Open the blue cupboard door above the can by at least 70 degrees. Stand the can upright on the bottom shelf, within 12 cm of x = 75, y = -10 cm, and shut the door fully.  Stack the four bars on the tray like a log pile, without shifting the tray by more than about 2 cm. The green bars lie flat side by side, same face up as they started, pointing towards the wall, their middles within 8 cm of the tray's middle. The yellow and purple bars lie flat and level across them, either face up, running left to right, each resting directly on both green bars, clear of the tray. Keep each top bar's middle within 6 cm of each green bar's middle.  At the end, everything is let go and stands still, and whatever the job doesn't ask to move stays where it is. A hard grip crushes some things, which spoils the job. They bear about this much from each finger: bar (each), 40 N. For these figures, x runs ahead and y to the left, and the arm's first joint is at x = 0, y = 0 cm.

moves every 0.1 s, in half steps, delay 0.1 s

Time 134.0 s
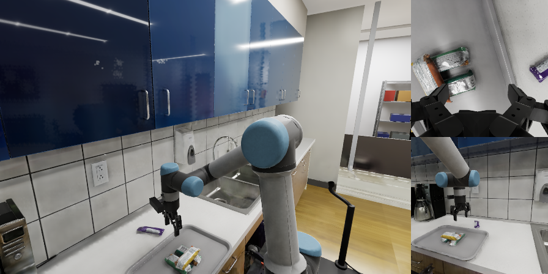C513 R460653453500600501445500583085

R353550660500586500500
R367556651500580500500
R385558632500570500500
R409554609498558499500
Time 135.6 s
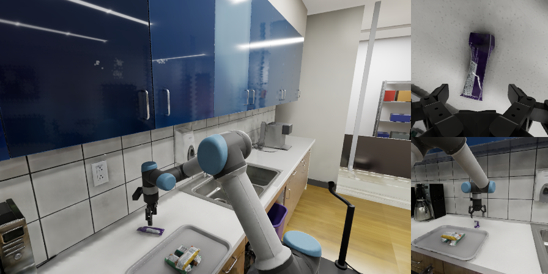C513 R431663485500600501500499600085

hold
hold
R497510498498504499487
R492522497498508499487
R487532498500512500487
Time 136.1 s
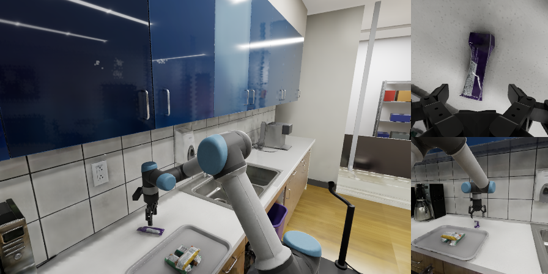C513 R431664485500600500501500600085

R482538497500516500490
R481532496499514502495
R480534498499514502500
R478534496499514502500
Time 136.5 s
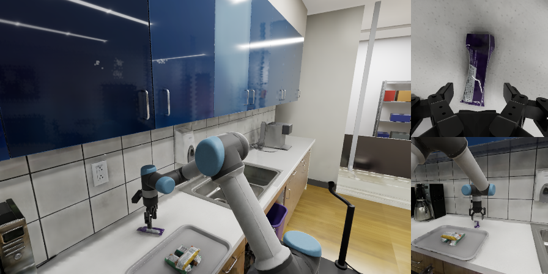C513 R430668485501600500506500600072

R477538498502516501500
R475540497502518501500
R478532496502514501500
R482526497502510501500
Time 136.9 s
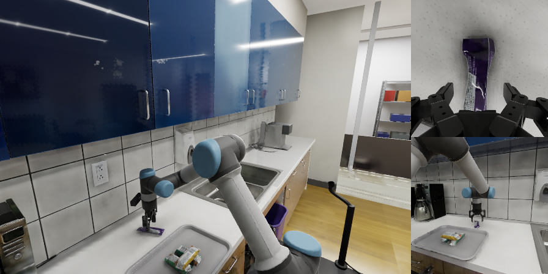C513 R428673485500600500513500599072

R487520498500506500500
R491512499
R491508499
R494504498
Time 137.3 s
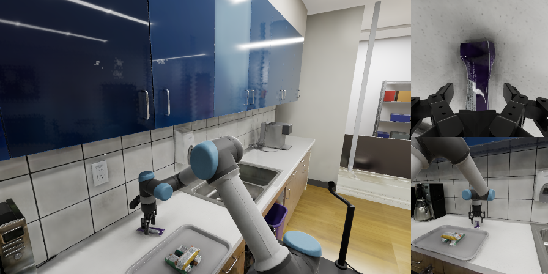C513 R427676485501600500517500599072

R494500498
R494498498
R494498498
R494498498502500501460
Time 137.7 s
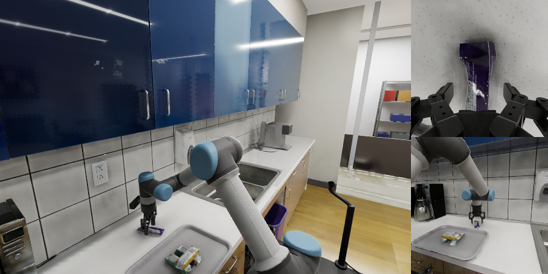C513 R427677485501600499517500599072

R496498499502500501460
R497498500502500501460
hold
R500500500500500500460
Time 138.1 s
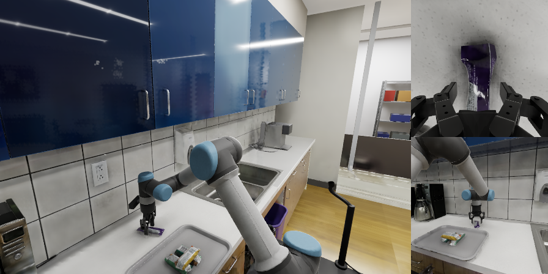C513 R426677484500600500517500599055

R502500501500500500460
R503500500500500500467
R503500500500500500468
R503500500500500500474
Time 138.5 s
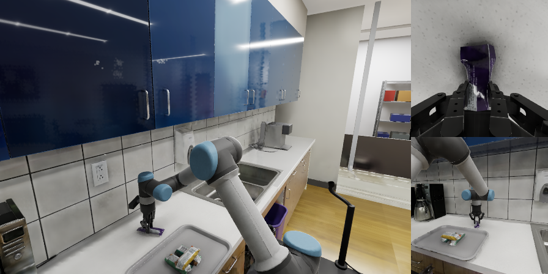C513 R426676484500600500517500599022

R503500500498500499481
R503500500498500499481
R503500500498500499481
hold
hold
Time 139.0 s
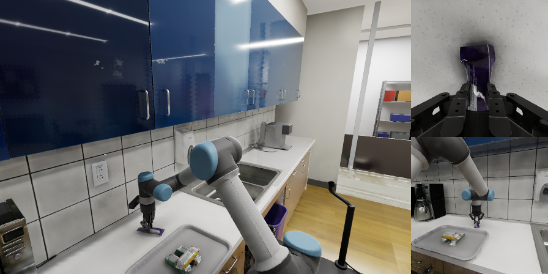C513 R426677484500600500517500599019

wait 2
R500480500
R500460500
R500428500
R499400502
R498380503
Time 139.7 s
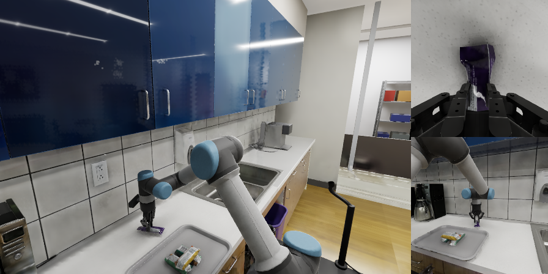C513 R427673484501600499517500599019

R498368503
R498394503
R498422503
R499452502
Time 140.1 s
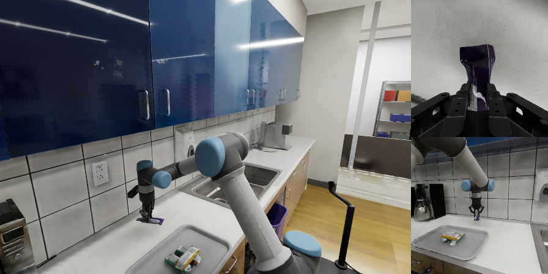C513 R427660484501600499517501599019

R499470502
R498482503
R498486503
R498490503
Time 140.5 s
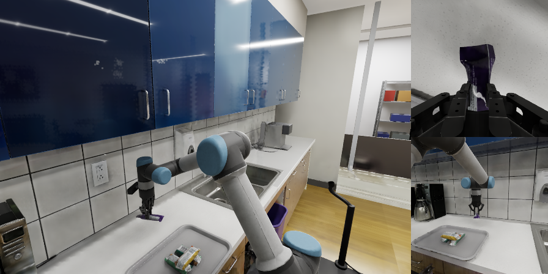C513 R427656484501600499517501599019

R499492502
hold
hold
hold
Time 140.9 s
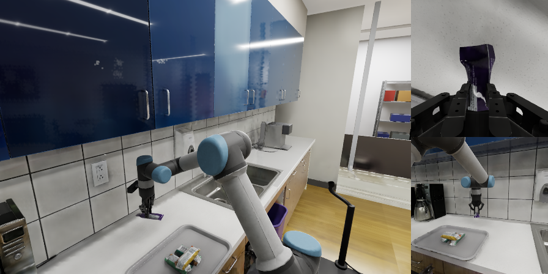C513 R426655484500600500517500599019

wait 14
R502502497500496500490
R512502487500488500490
R525502471500476500490
R544502453500462500490
R562500431502446501490
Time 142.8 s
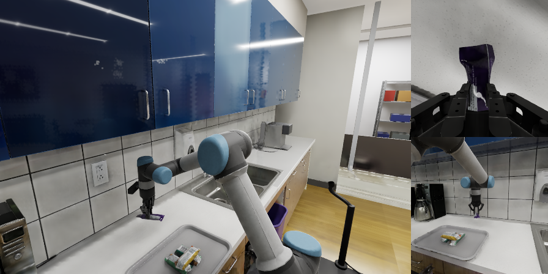C513 R428656483501600499512500599018

R579500411502432501490
R593502395502420501490
R607504382502412501490
R618508373502406501490
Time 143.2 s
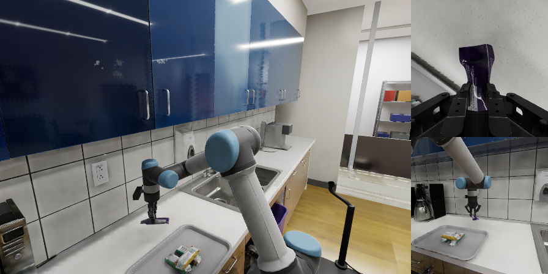C513 R437657473501600500487500599018

R626512369502402501490
R629516369500402500490
R628520373500406500490
R620520382500414500490
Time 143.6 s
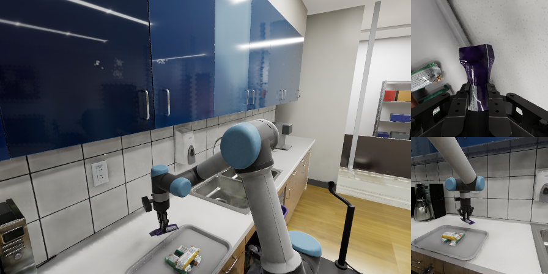C513 R452659458501600500449500586018

R608520395502424501490
R590516412500438503490
R567512435500454503490
R543506457502470501490
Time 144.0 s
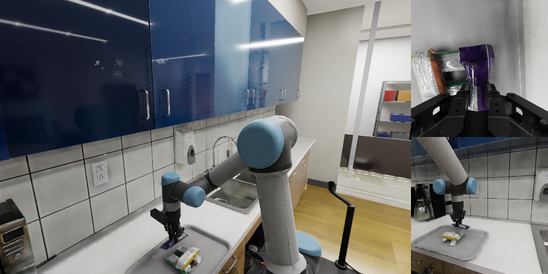C513 R465662445501600500424501565018

R523502475500482500490
R511498485500490500490
R505498494
R501496496
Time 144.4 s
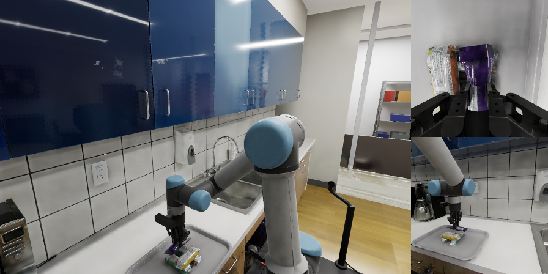C513 R469663442501600500418501558018

R500496497
R498496499
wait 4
R499512502
R499524502
R499536502
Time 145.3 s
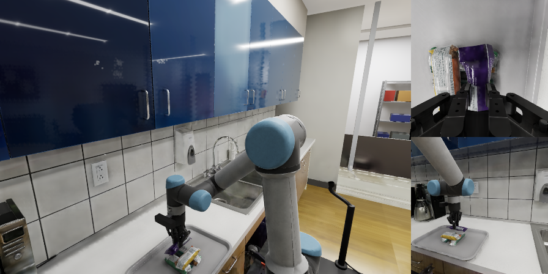C513 R470662441500600500418500557018

R500536500
R501534498
R501528498
R501524498500500500521
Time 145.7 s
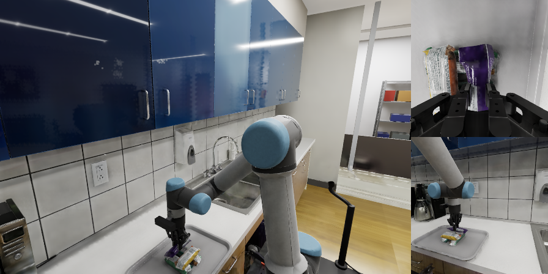C513 R469666441500600500418500557018

R503520500500500500521
R503514500500500500521
R503512500500502500521
R503480500500502500518
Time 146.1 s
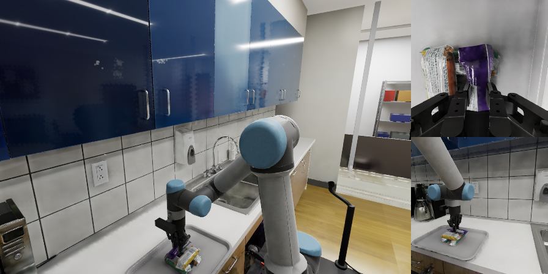C513 R469667441500600500418500557029

R503452500
R503422500498500499540
R500400500500500500540
R499374502500500500540
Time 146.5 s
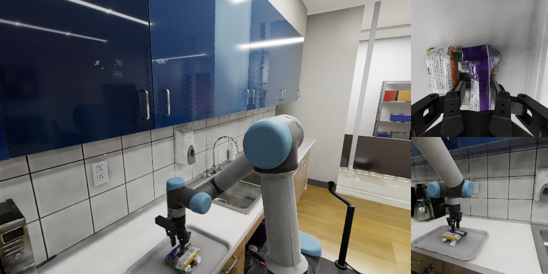C513 R470663441500600500418500557039

R499356502500500500540
R499358502500500500536
R499366502500500500521
R500402500500500500507
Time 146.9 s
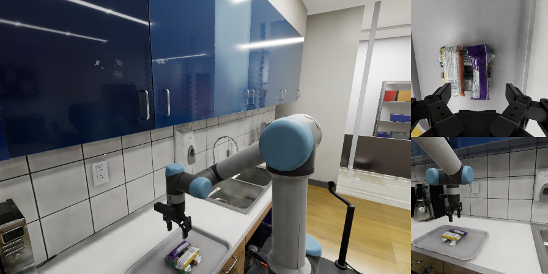C513 R470647441500600500418500557079

R500436500500500500506
R500464500
R499482502
R499492502
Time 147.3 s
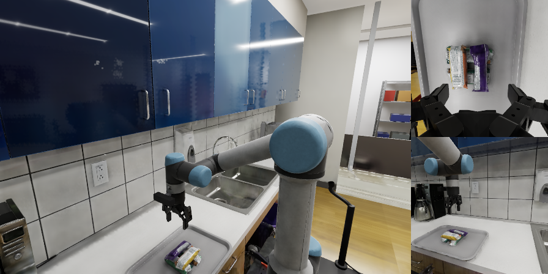C513 R470638441500600500418500557085

R499496502
hold
hold
hold
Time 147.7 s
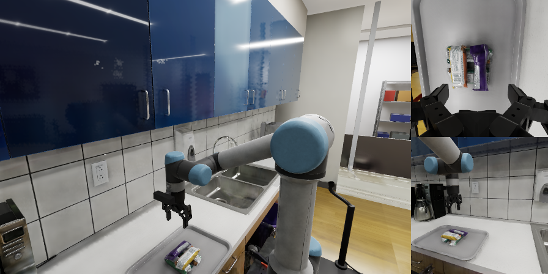C513 R470637441500600500418500557085

hold
hold
hold
hold
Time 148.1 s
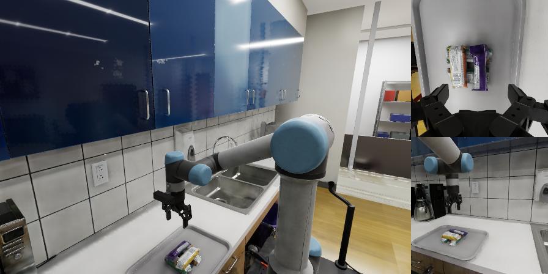C513 R469637441500600500418500557085

hold
hold
hold
hold
